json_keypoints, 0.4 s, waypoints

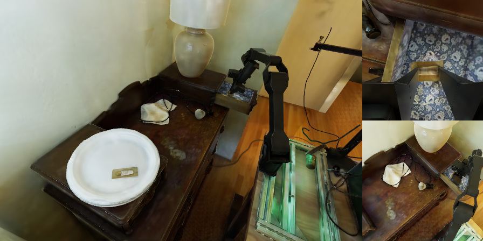R 274 -402 82, 35 8 -93, 26 -96 1, 32. Camera 162 551 610, 31 -69 -65, -89 -45 6
{"arm": {"points": [231.5, -412.6, 193.9, 266.8, -377.2, 81.7, 280.5, -427.5, 82.3]}}

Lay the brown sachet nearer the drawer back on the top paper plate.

{"arm": {"points": [234.8, -370.5, 265.2, 278.6, -337.3, 155.6, 288.3, -387.0, 156.1]}}
